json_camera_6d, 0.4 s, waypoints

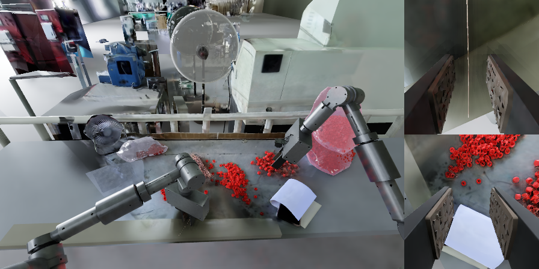R 276 101 713, -31 70 64, 39 -52 76, 30. L -50 318 721, 1 81 58, 87 28 -41, 25. Base. Camera 694, 0 -82 -58
{"right": {"position": [0.276, 0.101, 0.713], "rotation": [-0.865, -0.490, 0.111, 0.393, -0.523, 0.756], "gripper": 0.030}, "left": {"position": [-0.050, 0.318, 0.721], "rotation": [0.492, -0.510, 0.705, 0.870, 0.275, -0.409], "gripper": 0.025}, "base": [0.000, 0.000, 0.000]}

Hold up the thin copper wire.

{"right": {"position": [0.276, 0.102, 0.713], "rotation": [-0.865, -0.489, 0.112, 0.393, -0.522, 0.757], "gripper": 0.030}, "left": {"position": [-0.051, 0.323, 0.724], "rotation": [0.492, -0.509, 0.706, 0.870, 0.275, -0.409], "gripper": 0.024}, "base": [0.000, 0.000, 0.000]}
